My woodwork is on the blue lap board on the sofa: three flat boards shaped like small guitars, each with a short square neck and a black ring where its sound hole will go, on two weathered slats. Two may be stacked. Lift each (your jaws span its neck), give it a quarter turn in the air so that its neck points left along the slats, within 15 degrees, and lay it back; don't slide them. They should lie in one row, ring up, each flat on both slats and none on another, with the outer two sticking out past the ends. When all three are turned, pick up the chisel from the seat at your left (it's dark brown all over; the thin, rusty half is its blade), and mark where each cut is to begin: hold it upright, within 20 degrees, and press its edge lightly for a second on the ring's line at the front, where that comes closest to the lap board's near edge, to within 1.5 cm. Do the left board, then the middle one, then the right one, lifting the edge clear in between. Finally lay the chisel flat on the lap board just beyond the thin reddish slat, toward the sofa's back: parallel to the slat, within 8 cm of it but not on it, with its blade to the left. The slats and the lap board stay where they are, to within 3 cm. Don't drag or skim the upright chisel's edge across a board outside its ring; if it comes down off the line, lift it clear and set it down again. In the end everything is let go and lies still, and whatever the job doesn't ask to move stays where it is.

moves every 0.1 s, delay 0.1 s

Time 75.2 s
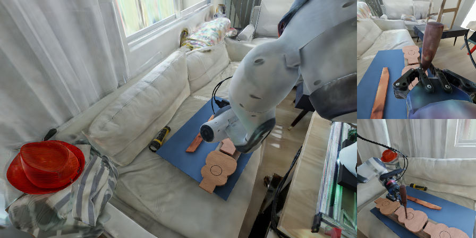C543 R577655407564545562569500428029e559523312

R499509500
R500509500
R500508501
R500508500
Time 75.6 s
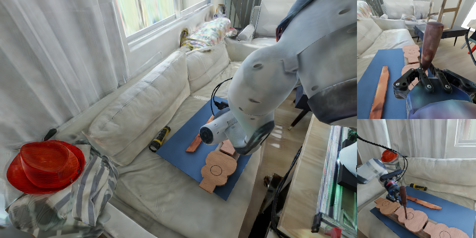C543 R577657407564545562570500428029e558525311

R500508500
R500508500
R501508500
R501508500
R501508500
R500508500
R500508500
R500508500
R500508500
R500508500
R500508500
R500508500
R500508500
R500508500
R500508500
R500508500
R500508500
R500508500
R500508500
R500501500
R500493500
R502479503
R504465505
R513462516500502500490
R522463524500503500490
R525470523
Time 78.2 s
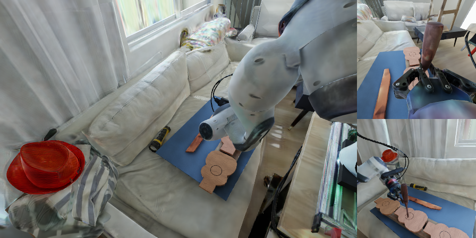C543 R577652411565544562569500427029e559523312

R528480528499503501490
R530487531498502501490
R529490532498502501490
R530491535498502501490
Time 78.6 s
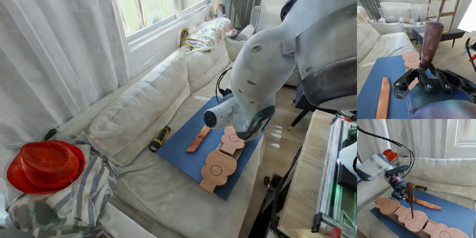C543 R585647419567544559566500425029e559521317

R530492538499502501490
R529493538
R530495539500501500490
R530496540500501500490e503504532
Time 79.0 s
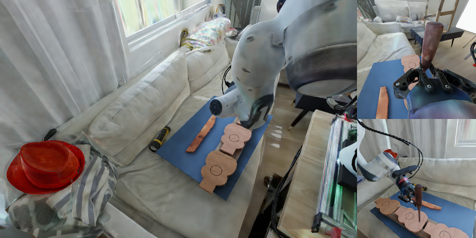C543 R594646430569546556563500422029e559521325

R528496540500501500490e503505533
R526497543500501500490
R525497544500501500490
R524498544500501500490
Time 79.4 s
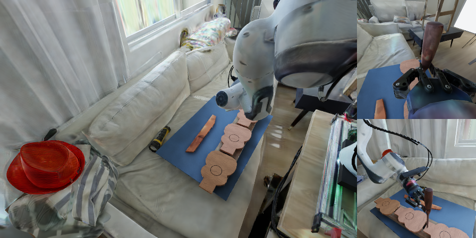C543 R603646440571546553560500420029e560523334

R522503542
R519506538500500500490
R516508533
R512508528501499500490
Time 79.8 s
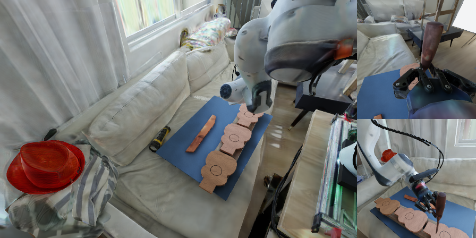C543 R611647451572547551558500418029e561526343

R508506523
R503507517
R500507512
R498508508
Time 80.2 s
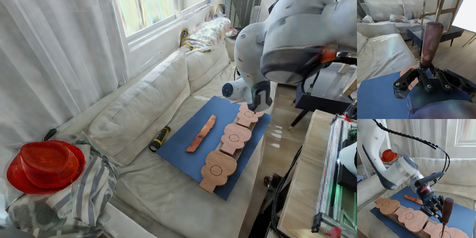C543 R614650455572547550557500418029e563530348

R497508506
R498509505
R498510504
R498510503
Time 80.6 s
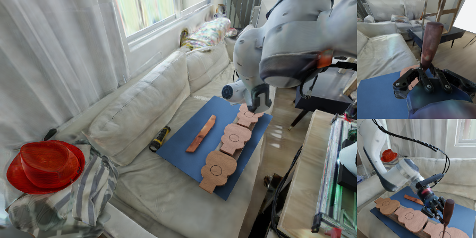C543 R614652456572547551558499419029e562533349

R498508503
R498505503
R498502503
R498501503
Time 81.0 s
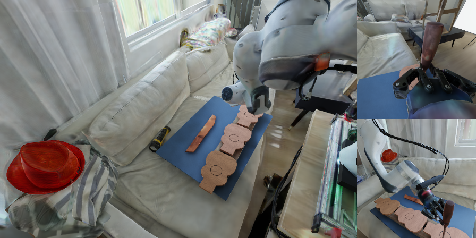C543 R614654457572546552559498419029e563534349

R499501502
R499501502
hold
hold
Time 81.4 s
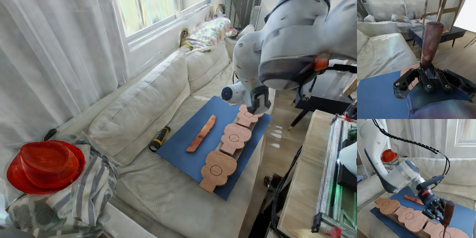C543 R614654457572547552558500419029e563534349

hold
hold
hold
R499501500
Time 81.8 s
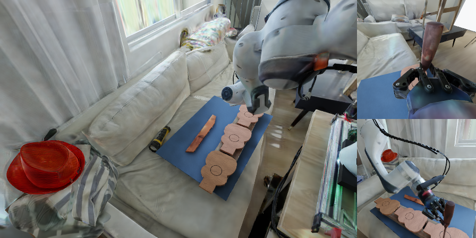C543 R614654457571547552558501419029e563534350

R498504501
R498507501
R499509501
R501509502
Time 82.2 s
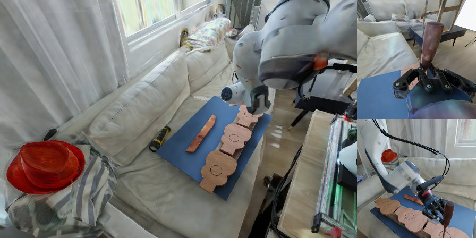C543 R613656457571547552559501419029e563535350

R502509502
R502510502
R501509501
R501509501
R501509501
R501509501
R501509501
R501509501
R501509501
R501509501
R501509501
R501509501
R501509501
R501509501
R501509501
R501509501
R501509501
R501509501
R501509501
R501509501
R501509501
R501509501
R501509501
R501501501
R501493501
R496479500499500501490
R490465499497499503490
R476469496493497507490
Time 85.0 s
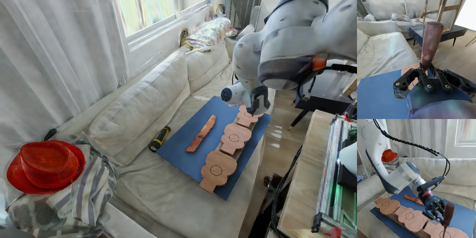C543 R612656458571548552559501419029e563534351

R464477490489495511490
R465487485488495512490
R463498482486495513490
R463507480484495514490
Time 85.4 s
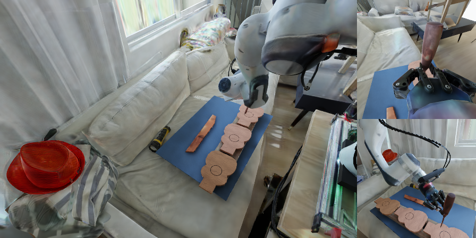C543 R602651459563557553562503422029e565525351

R467510482485495513490
R465511483485494514490
R462511484485493515490
R466509486486494513490
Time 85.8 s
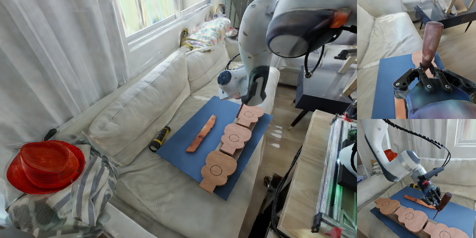C543 R591655456551571548566503425029e568518356

R463509486486493514490
R459510487485492515490
R464509488487493513490
R462510488486493513490
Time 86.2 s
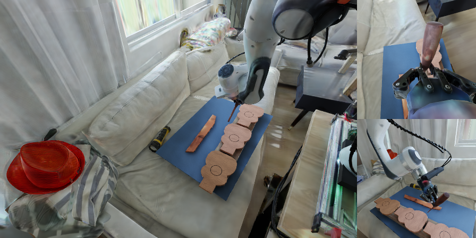C543 R580659453537583541570505428029e574513363

R459512487486492514490
R463511487487493513490
R461513487487492514490
R459515486486492515490
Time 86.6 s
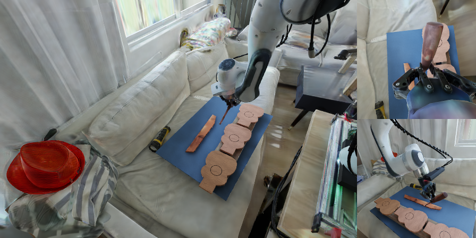C543 R569662452523591533573507432029e583511372

R464514486488492513490
R461516486487492514490
R459518485487491515490
R463518484488492513490
